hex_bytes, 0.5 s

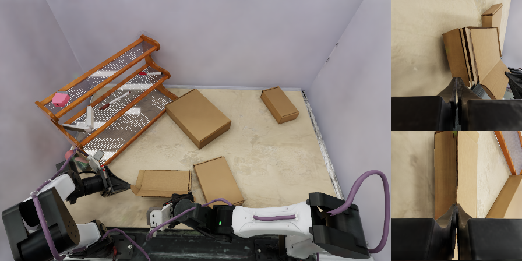R -72 746 235, -70 52 49, 0 -68 73, 1. L -251 793 295, 75 46 47, 52 -86 2, 0. Camera 856, 0 83 56, 100 0 0

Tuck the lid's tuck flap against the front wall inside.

8087FB8017F38017F7FF67918318AD8057FA800FFF
